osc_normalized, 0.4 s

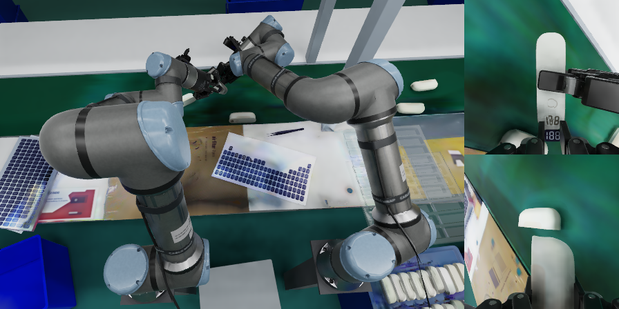R 698 69 97, -31 71 -63, 37 -53 -77, 39. L 640 67 139, 37 -53 -77, 44 -63 64, 18. Camera -82 36 949, 47 -1 -88, -5 -100 -1

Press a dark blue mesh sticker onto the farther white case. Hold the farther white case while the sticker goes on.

[0.000, 0.000, 0.000, 0.000, 0.000, 0.000, 1.00, 0.044, -0.009, -0.041, 0.000, 0.000, 0.000, 1.00]
